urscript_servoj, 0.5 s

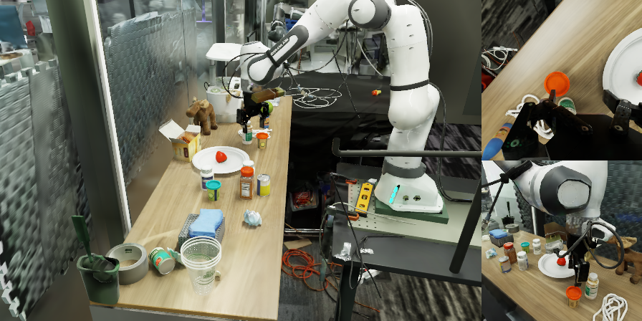R joints -21 19 6 -118 -2 132 22, 554 -150 84, -6 5 -100, 60 80 0, 79. Camera 201 1320 769, 23 -85 -48, -96 -27 0
servoj([-0.3721, 0.3242, 0.0996, -2.0523, -0.0266, 2.3070, 0.3901])
rq_move(11)

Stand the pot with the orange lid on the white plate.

servoj([-0.3957, 0.2486, 0.0789, -2.1978, -0.0442, 2.4425, 0.3609])
rq_move(10)
